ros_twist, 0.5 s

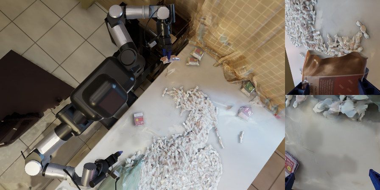R 264 -257 146, 21 47 -86, -15 -85 -50, 97. L 92 418 307, 56 -49 -67, -64 26 -73, 58. Camera 287 -33 1411, -13 15 -98, 75 67 0

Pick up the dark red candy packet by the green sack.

right_twist: {linear: {x: -0.034, y: -0.163, z: -0.049}, angular: {x: -0.39, y: 0.45, z: -0.76}}
right_gripper: {position: 0.098}
left_twist: {linear: {x: -0.167, y: 0.213, z: 0.009}, angular: {x: 0.43, y: 0.55, z: 0.51}}
left_gripper: {position: 0.018}
